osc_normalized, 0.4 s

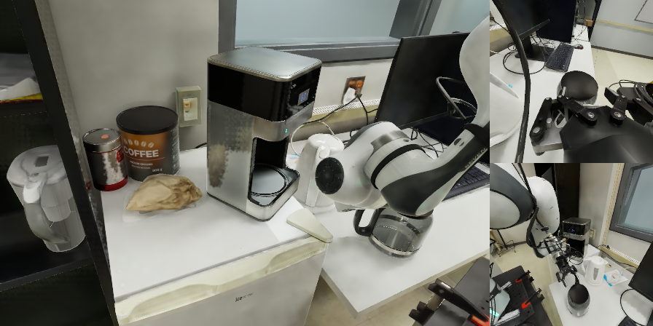R 388 -205 189, -11 -88 -46, -99 5 13, 88. Camera 159 506 659, 66 -53 -54, -59 -81 7

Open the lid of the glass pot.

[-0.014, 0.002, -0.055, 0.000, 0.000, 0.000, -1.00]
